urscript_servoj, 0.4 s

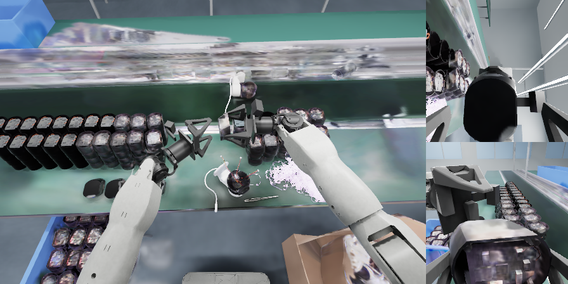R joints -21 -22 30 80 -28 1 67, 580 21 278, 1 100 -1, 100 -1 0, 86. L joints -5 21 -12 -105 111 32 -5, 560 80 283, 67 -75 0, 0 0 100, 88. Torso joints -88. Base. Head 0 58. Camera 160 60 834, 54 1 -84, 0 -100 -1
servoj([-0.3725, -0.3905, 0.5275, 1.3877, -0.4917, 0.0194, 1.1656]) # right
rq_move(12) # right
servoj([-0.0877, 0.3594, -0.2062, -1.8262, 1.9408, 0.5671, -0.0870]) # left
rq_move(4) # left
set_torso([-0.088])
set_base([0.000, 0.000, 0.0000])
set_head([0.0000, 1.0111])

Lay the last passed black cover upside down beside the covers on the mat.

rq_move(61) # right
servoj([-0.0587, 0.3234, -0.2493, -1.8026, 1.9059, 0.5394, -0.0870]) # left
rq_move(1) # left
set_base([0.000, 0.000, 0.0001])
